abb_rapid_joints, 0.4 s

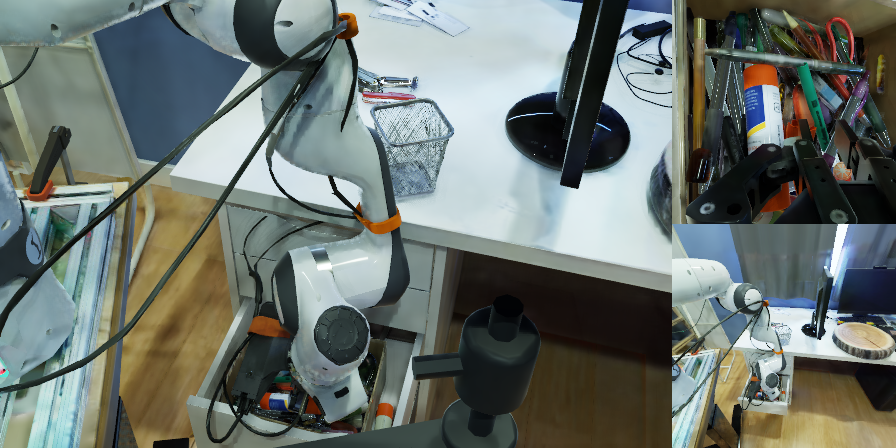R joints 35 88 -9 -98 113 140 -60, 308 191 -299, -13 46 -88, 36 85 39, 26. Camera 280 -536 708, 9 73 -68, 99 -12 0
MoveAbsJ [34.6,88.3,-8.7,-98.3,112.8,140.4,-59.6], vmax, fine, tool0;
g_MoveTo 25.5;

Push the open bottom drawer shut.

MoveAbsJ [34.8,87.8,-8.7,-99.0,112.4,140.3,-59.4], vmax, fine, tool0;
